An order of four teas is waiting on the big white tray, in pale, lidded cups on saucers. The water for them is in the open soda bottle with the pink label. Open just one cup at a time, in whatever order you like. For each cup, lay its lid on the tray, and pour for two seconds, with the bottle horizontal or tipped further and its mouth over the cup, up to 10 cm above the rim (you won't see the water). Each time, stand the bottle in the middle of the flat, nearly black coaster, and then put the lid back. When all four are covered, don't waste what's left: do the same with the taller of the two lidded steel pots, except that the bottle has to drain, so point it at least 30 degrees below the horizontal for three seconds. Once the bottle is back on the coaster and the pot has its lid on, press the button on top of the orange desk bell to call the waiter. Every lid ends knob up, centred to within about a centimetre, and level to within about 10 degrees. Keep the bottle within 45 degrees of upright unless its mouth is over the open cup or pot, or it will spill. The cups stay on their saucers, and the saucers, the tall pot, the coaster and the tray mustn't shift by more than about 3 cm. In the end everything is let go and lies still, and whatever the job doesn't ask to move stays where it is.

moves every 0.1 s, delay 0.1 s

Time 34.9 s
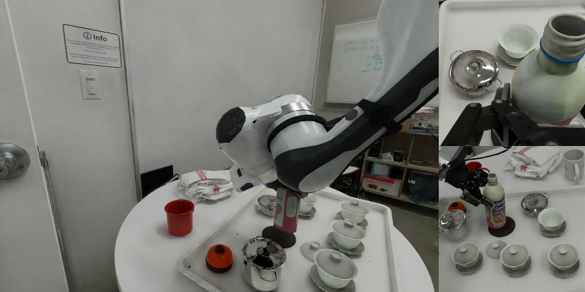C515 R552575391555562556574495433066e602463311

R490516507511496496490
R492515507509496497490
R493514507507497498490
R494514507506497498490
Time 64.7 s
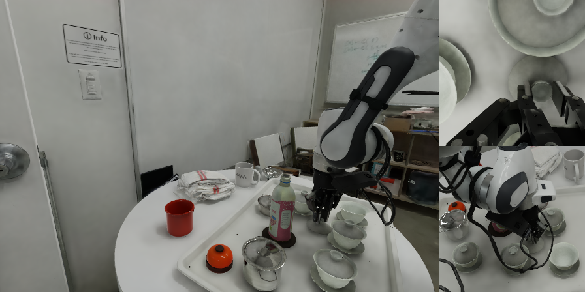C515 R581602400501600500406501465025e620448340

R500502501
hold
hold
hold
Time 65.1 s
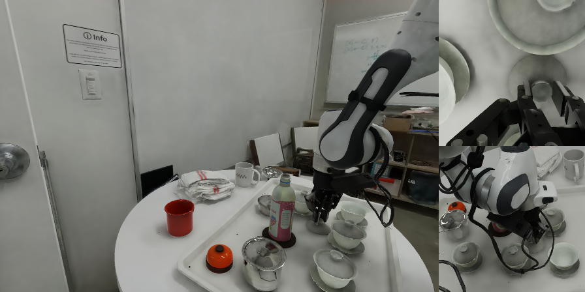C515 R581603400500600500406500465025e620448341

hold
hold
hold
R500499500500500500520
R500500500500500500520
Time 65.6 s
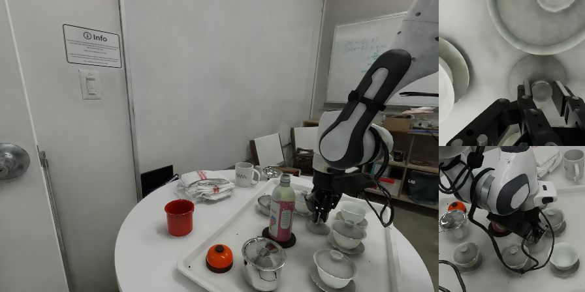C515 R581603400500600500406500465025e620449341

R500499500500500500520
R500499500500500500513
R498490500498501500500
R496481501496503500500
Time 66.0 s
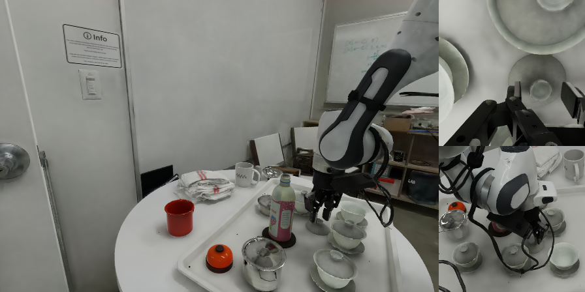C515 R581603400500600500406500465045e621448341

R493475501491506500500
R492470501486509500500
R489468502482513500540
R487469503479515500540
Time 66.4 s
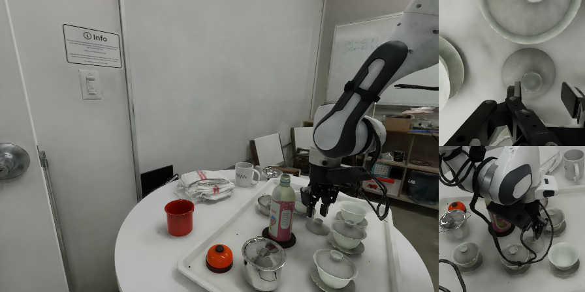C515 R578598401499600493405497469046e622447342

R486471503477516499537
R483473503477517499528
R481476503476517499519
R479480503476517499510
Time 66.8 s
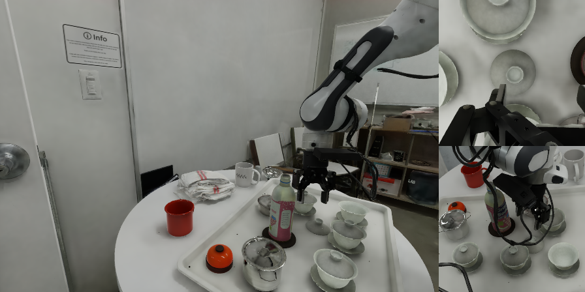C515 R573588402494595470402490486084e626447347

R478484503476517499500
R478486503476517498500
R477487503476517498500
R477487502476516498500
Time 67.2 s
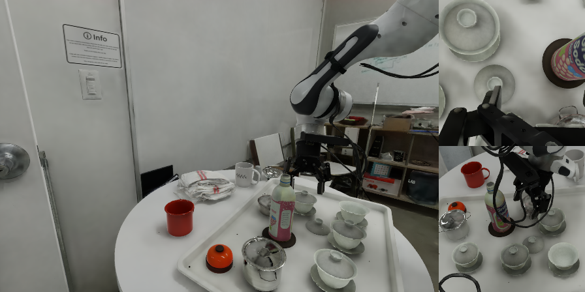C515 R567582402488587453401487502085e628452353

R476487502476516498500
R477487501475516497500
R477487500475516497500
R477488499475516497500
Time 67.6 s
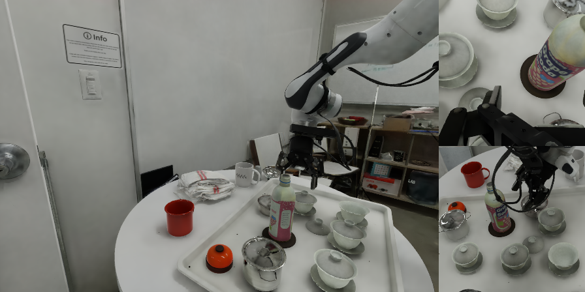C515 R560576402478575437403488520085e630460360

R481493498478513497500
R485496497482510496500
R489499496486508496500
R491499495488506496500
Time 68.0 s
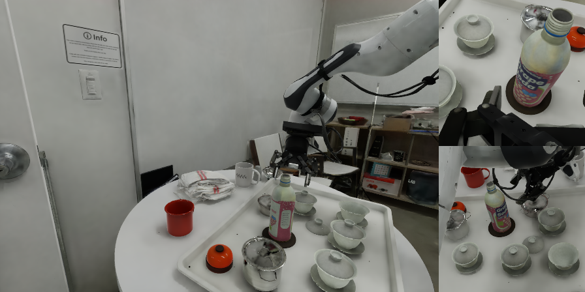C515 R554574402468561428406492534085e632469366

R492499493489505496500
R494499492490505495500
R496500493491504495500
R499500495493502495500
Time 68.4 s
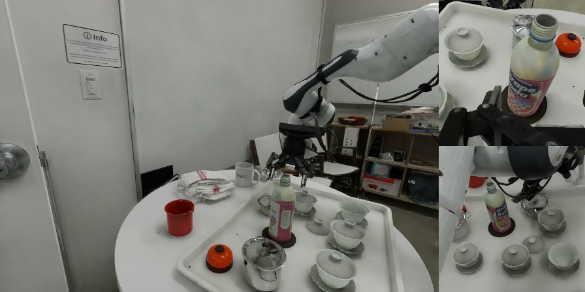C515 R551574401464555425408495540085e632473367

R501500496494501496500
R503500497495501496500
R503500497496501496500
R504500497496501496500
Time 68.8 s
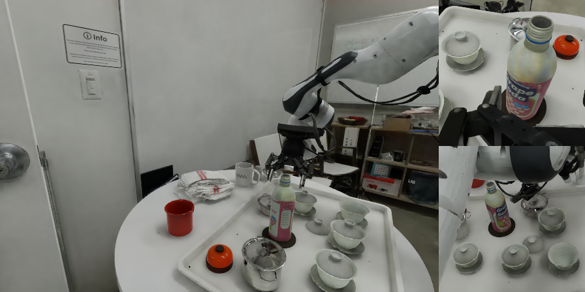C515 R550574401463554424409495541085e632474367

R504499497496500495500
R503500497496500496500
R503501498498500497500
R502502499
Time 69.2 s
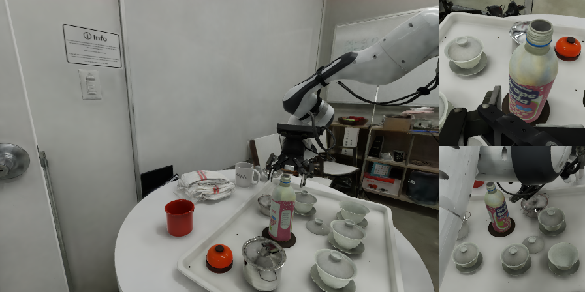C515 R550573400464553423409499542085e632475368

R502502500
hold
hold
R502500500
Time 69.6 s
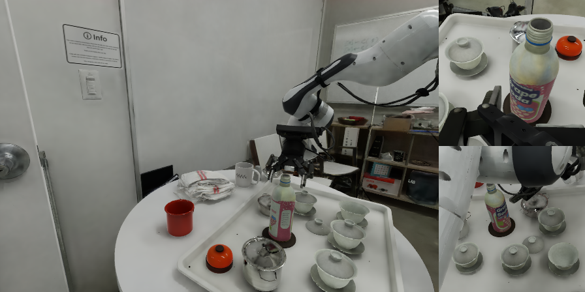C515 R550574400465553423409500542085e632475368

hold
hold
hold
hold
